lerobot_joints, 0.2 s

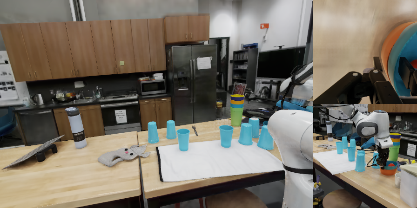R joints 78 -37 -129 -111 -21 140 37, 405 -499 68, 24 6 -97, 96 17 24, 29. Camera -204 439 494, 94 -24 -25, -27 -96 -9
{"j1.pos": 78.1, "j2.pos": -37.2, "j3.pos": -128.9, "j4.pos": -111.2, "j5.pos": -21.0, "j6.pos": 140.1, "j7.pos": 36.6, "grip.pos": 33}

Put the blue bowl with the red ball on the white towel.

{"j1.pos": 77.7, "j2.pos": -37.2, "j3.pos": -128.9, "j4.pos": -112.1, "j5.pos": -21.2, "j6.pos": 142.6, "j7.pos": 36.8, "grip.pos": 0}
